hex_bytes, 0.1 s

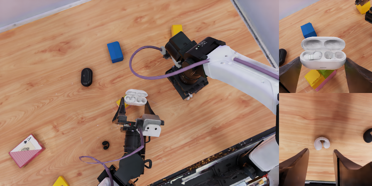R 163 722 198, -1 100 3, 84 0 55, 41. L -12 647 146, 7 -1 100, 96 26 -7, 68. Camera 755, 0 96 26, 100 0 0

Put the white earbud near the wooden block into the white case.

8027FF82280080080089A800800800800800800659
